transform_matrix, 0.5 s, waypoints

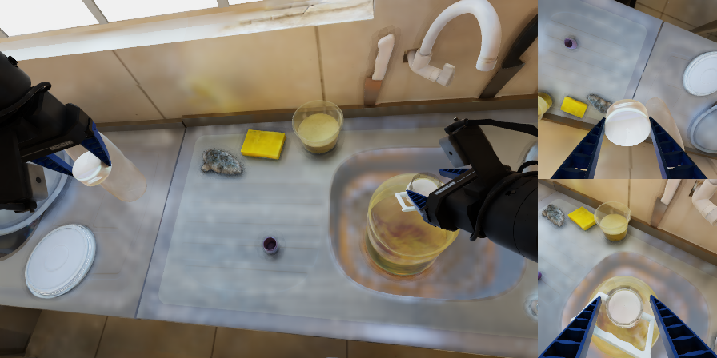R 411 -124 192, 59 40 -70, 57 -82 1, 61. L 371 395 340, 0 0 -100, -35 94 0, 52. Camera 150 1 706, 46 24 -86, 11 -97 -21
right matrix: 0.570 0.569 0.592 0.411 0.402 -0.822 0.402 -0.124 0.716 0.009 -0.698 0.192; gripper: 0.061
left matrix: -0.938 -0.348 0.000 0.371 -0.348 0.938 -0.001 0.395 0.001 0.000 -1.000 0.340; gripper: 0.052

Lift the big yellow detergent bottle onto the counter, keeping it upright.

right matrix: 0.571 0.572 0.589 0.411 0.401 -0.821 0.407 -0.122 0.716 0.004 -0.698 0.184; gripper: 0.060
left matrix: -0.937 -0.348 -0.001 0.371 -0.348 0.937 -0.001 0.394 0.001 0.000 -1.000 0.340; gripper: 0.011
